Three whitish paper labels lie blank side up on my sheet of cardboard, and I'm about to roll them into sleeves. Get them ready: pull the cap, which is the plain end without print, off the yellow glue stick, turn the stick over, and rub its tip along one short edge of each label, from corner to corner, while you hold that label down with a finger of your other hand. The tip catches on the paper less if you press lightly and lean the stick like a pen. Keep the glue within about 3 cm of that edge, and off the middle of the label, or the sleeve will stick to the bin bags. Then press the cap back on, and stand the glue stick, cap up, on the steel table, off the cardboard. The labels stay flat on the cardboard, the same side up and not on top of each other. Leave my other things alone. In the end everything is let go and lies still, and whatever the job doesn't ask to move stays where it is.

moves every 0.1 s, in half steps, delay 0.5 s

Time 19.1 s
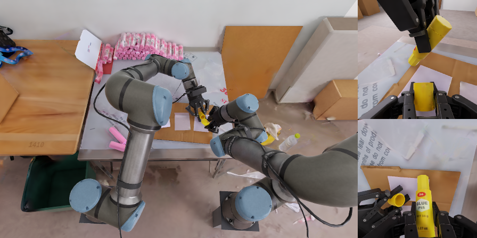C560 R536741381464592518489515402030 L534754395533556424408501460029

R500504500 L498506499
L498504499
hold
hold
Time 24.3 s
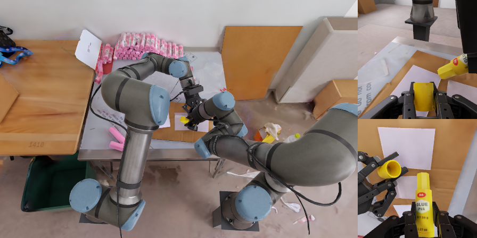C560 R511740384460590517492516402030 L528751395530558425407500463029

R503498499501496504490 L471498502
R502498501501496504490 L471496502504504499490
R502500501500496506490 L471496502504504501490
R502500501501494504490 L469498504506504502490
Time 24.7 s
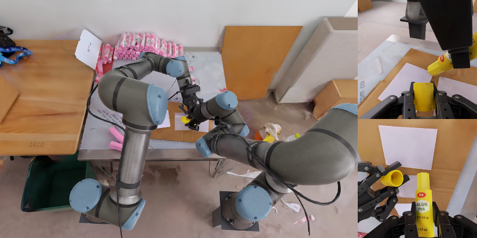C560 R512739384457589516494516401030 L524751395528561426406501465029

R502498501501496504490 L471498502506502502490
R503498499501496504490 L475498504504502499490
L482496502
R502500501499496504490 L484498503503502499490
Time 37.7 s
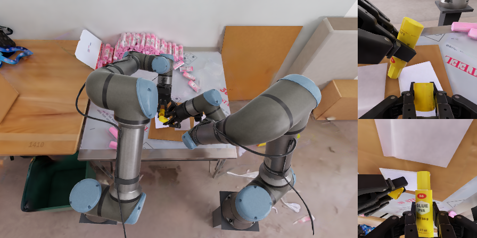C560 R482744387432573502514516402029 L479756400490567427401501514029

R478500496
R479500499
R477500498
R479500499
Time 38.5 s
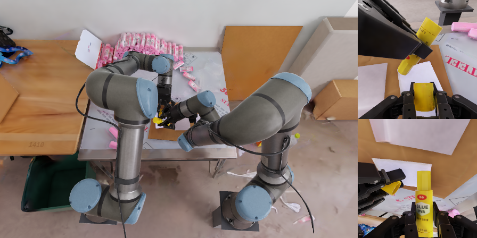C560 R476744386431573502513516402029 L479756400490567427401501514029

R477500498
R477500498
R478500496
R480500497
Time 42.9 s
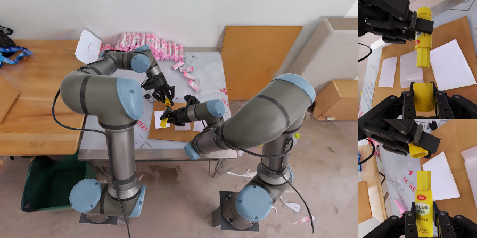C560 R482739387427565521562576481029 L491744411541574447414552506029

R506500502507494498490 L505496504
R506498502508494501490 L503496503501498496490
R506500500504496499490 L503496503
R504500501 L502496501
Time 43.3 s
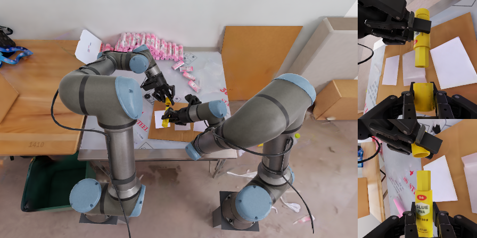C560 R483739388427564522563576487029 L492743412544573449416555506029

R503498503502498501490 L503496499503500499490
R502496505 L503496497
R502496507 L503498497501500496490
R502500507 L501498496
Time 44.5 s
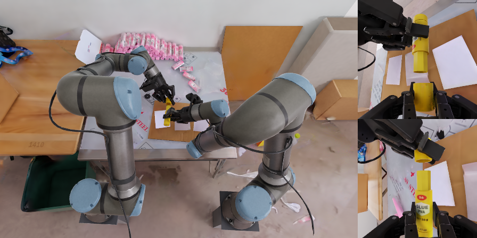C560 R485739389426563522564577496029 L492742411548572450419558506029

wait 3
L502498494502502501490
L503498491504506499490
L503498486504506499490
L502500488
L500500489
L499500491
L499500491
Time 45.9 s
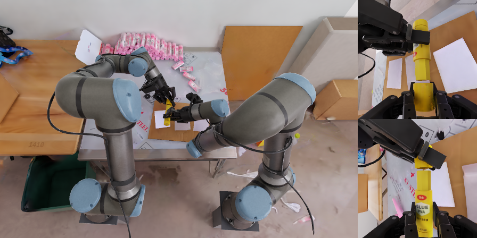C560 R485739390426563522564577496029 L493742409548573451420559509029

L500500489
L499500491
L499500491
L498502489
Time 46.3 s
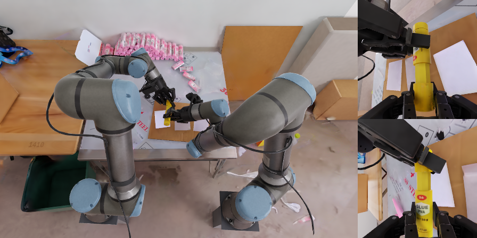C560 R485739390426563522564577496029 L493742407548573451420559509029

L498502487
L498502487
L498502493
L499500496
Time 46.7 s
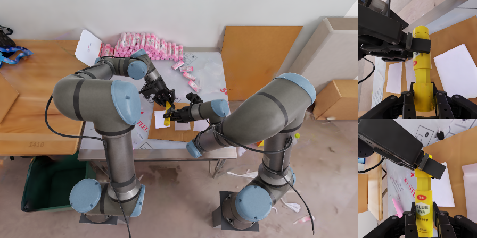C560 R485739390426563522564577496029 L493742405548573451420559509029

L499500496
L498502493
L498502493
L498502493
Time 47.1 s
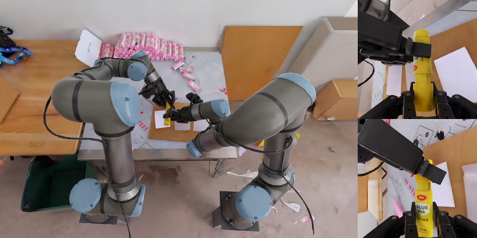C560 R485739390426563522564577496029 L492742403548573451420559509029

L498502495
L498502495
L498502495
L498500493
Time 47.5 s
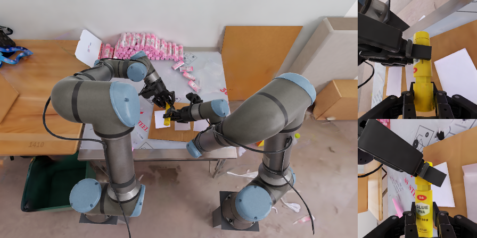C560 R485739390426563522564577496029 L492742402548573451420559509029

L498500493
L499502496
L499502496
L499502496
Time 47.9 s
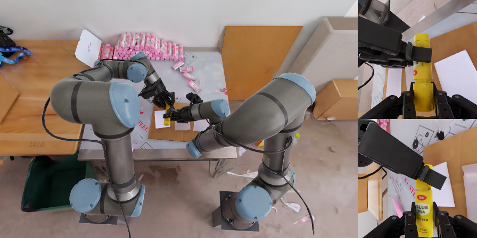C560 R485739390426563522564577496029 L492742401548573451420559509029

L498502493
L499500496
L499500496
hold
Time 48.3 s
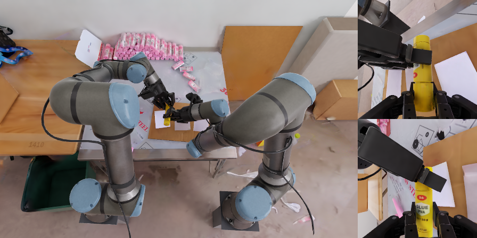C560 R485739390425563522564577496029 L492742400548573451420559509029

hold
hold
hold
hold
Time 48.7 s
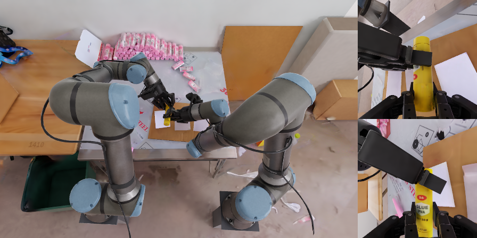C560 R485739390425563522564577496029 L492742400548573451420559509029

R500500500503500499523
R500500500501500498523
R500500500501500498523
R500500500500500500517
R500500500500500500505
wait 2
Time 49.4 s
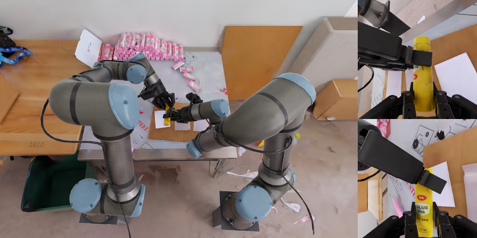C560 R485739390426563522564577496032 L492742399548573451420559509029

hold
hold
hold
hold
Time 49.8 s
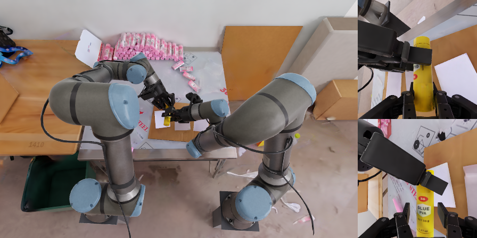C560 R485738390426563523564577497052 L492742399548573451420559509029

hold
R505496498
R508492495
R517486489500500500505
R520484486500500500505
R524482485500500500508
R524482485
R524482487500500500505 L496500501505504498490
R524482487 L491498501510506495490
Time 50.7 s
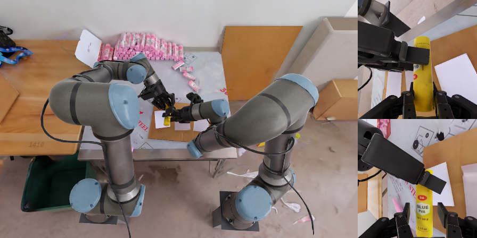C560 R486738390426563523564577496052 L492742399547573451419559509029

R524484492 L480496503523510489490
R526486492 L471492504531512484490
R517492495 L478492503526508488490
R517492495 L478492503526510488490
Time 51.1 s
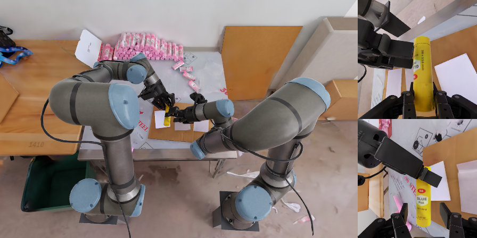C560 R490734387426563523564577497060 L492742399547573451420559509029

R516492497 L478492503528510487490
R516492497 L478494503526510486490
R516492497 L477492504526510486490
R518490496 L475492504528512487490
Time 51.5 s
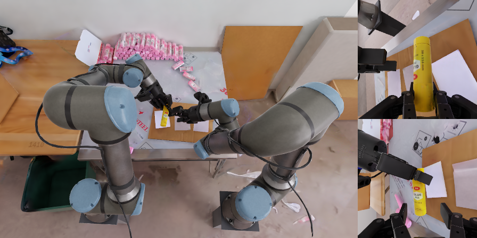C560 R494731386426563523564577497062 L489741399550576458424562522029

R518492496 L478492503526510488490
R517492495 L480492503526510488490
R518492496 L477492504529512485490
R516490497 L477492504526510486490
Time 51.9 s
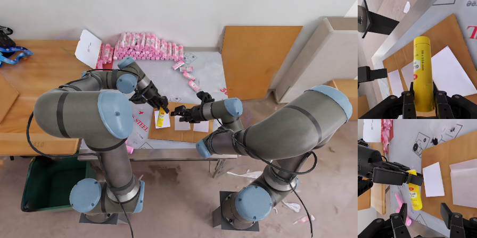C560 R497729386426563523564577497062 L485740399553578467431562536029

R518492498 L477492504526510486490
R518490496 L475492504528510487490
R516492497 L476492502526510488490
R517492495 L478492503526510488490
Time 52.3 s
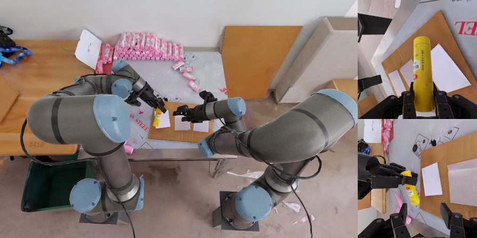C560 R500728385426563523564577497062 L481739400557578476439561551029

R518492496 L475490504529512485490
R518492496 L478492503526510486490
R516492497 L478492503526510486490
R518492496 L476492502528512487490
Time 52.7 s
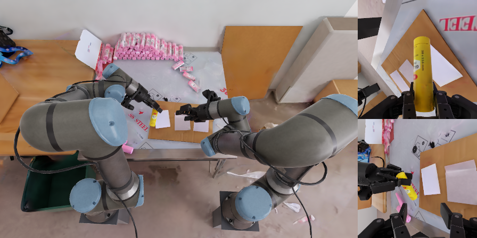C560 R503726385426563523564577497062 L477738400563576485448555565029

R516492497 L478492503526510488490
R517492495 L477492504526510488490
R518490496 L475492504529510485490
R517490495 L476492502528510487490
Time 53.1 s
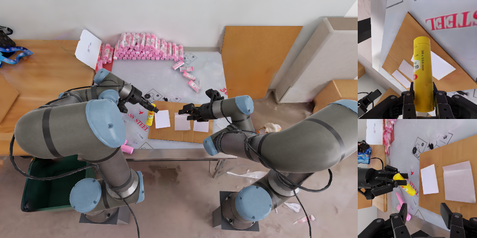C560 R506724385426563523564577497062 L473736400568573493457548576029

R516490497 L478490503526510486490
R516492497 L476490502528512487490
R518492498 L478492503526510488490
R516490497 L478494501526510488490
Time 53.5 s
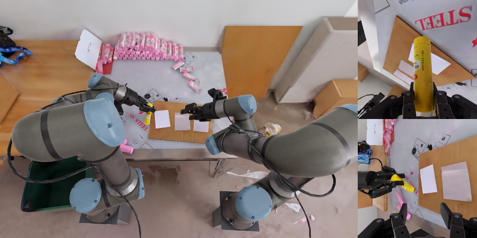C560 R509722384426563523564577497062 L469735401573568499465538586029

R518490498 L476492502528510487490
R516490497 L476492502526510488490
R515492499 L478494503524510487490
R516490497 L478496503524510487490
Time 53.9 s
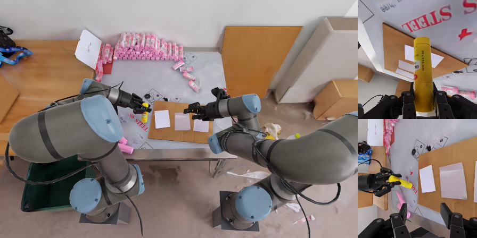C560 R512720384426563523564577497062 L465734401579561505475525593029

R513492498 L477504504523508489490
R507494498 L489514502515504495490
L497524501
L497526501
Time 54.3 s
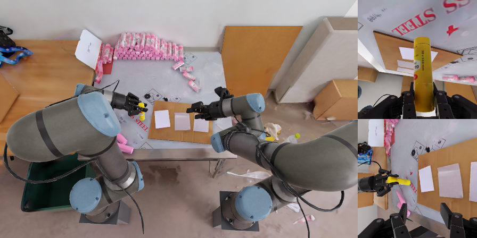C560 R515719383426563523564577497062 L461732401584554509482512598029

L497522501
L497518501
L499512502
L499510502
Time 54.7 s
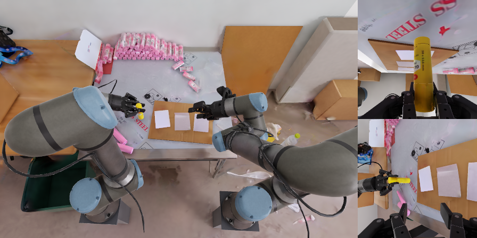C560 R517717383426563523564577497062 L458734401587548511487501599029

L499504502
L500504500
L500502500500500500527
L500502500500500500527
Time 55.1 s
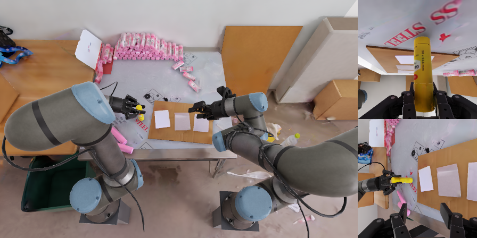C560 R517717383426563523564577497062 L458737401587548511487501599029

L499500502500500500527
L499500502500500500520
L499500502500500500508
hold
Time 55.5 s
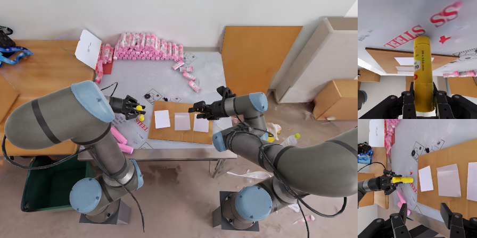C560 R517717383426563523564577497062 L458738401587548511487501599029

hold
hold
hold
hold
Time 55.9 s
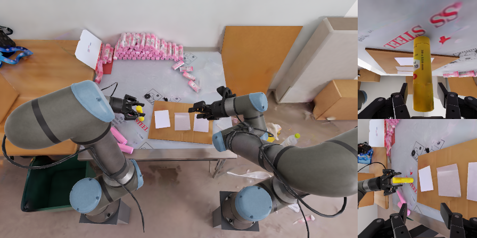C560 R517717383426563523564577497062 L458738401587548511487501599056

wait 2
L496488499
L492478497
L490470498
L492474499500500500507
L491476501500500500507
L492478499500500500507
L492480499
L494488498
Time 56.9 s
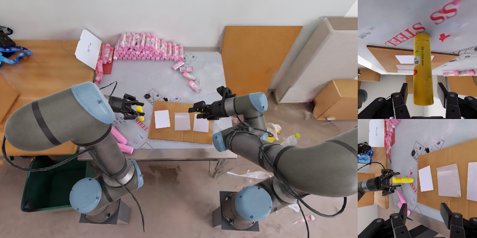C560 R517717383426563523564577497062 L458736401587547511487501599056

L496488501
L496488501
L494484500
L494488500
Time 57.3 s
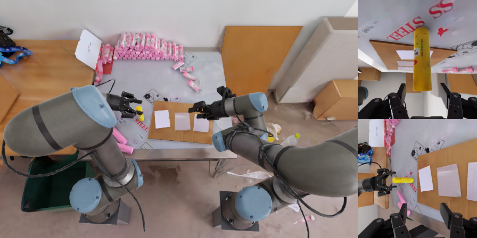C560 R517717383426563523564577497062 L456732401587547511487502599063

L494488500
L496490501
L496490499
L496492499
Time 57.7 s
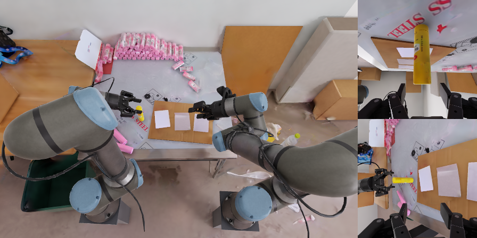C560 R517717383426563523564577497062 L456730401587547511487502599063

L496492499502500501506
L496494501502500501506
L497494501500500500506
L498494499
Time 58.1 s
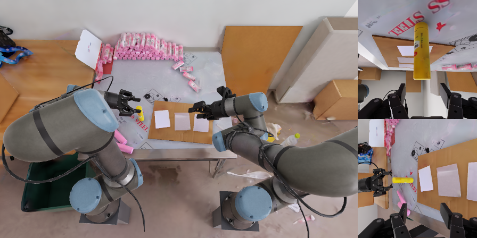C560 R517717383426563523564577497062 L455728401587547511487502599063

L498494499
L496494499
L496494501
L496494499
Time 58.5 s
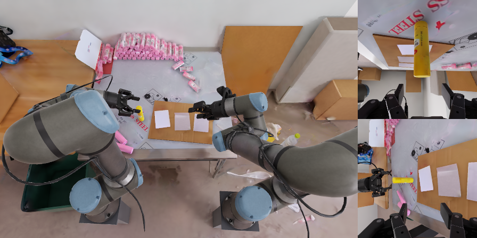C560 R517717383426563523564577497062 L455726401587547511487501599069

L498494499
L498494499
L497494501
L496494499
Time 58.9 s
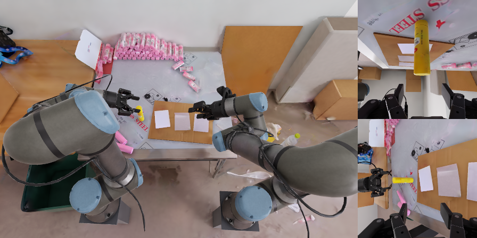C560 R517717383426563523564577497062 L454725401588547511487502599070

L496496499
L498498499
hold
hold
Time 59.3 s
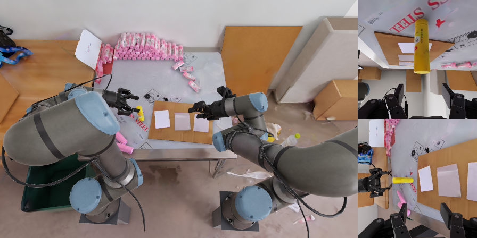C560 R517717383426563523564577497062 L454725401587547511487502599070

hold
hold
hold
hold
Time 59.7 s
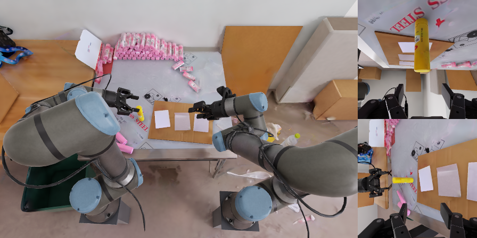C560 R517717383426563523564577497062 L454724400587547511487502599070

hold
hold
hold
hold
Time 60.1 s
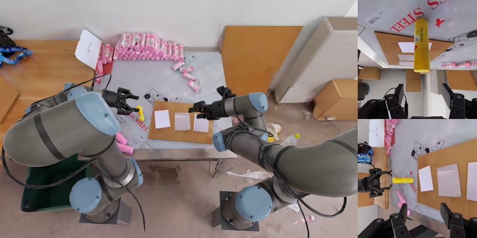C560 R517717383426563523564577497062 L454724401587547511487501599070

hold
hold
hold
hold
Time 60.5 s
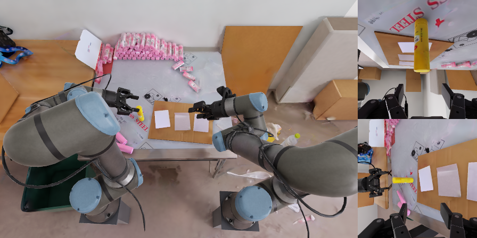C560 R517717383426563523564577497062 L454724401587547511487501599070

done
